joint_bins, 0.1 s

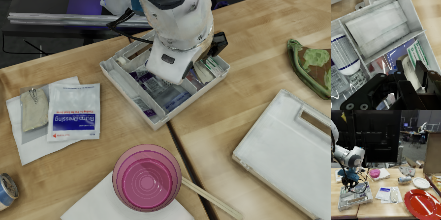R joints 9 -5 10 -142 22 120 -10, 348 193 52, -35 22 -91, -20 93 30, 26. Camera 729 113 554, -45 2 -89, 0 100 2

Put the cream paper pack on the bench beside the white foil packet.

126 128 126 128 136 125 121 75
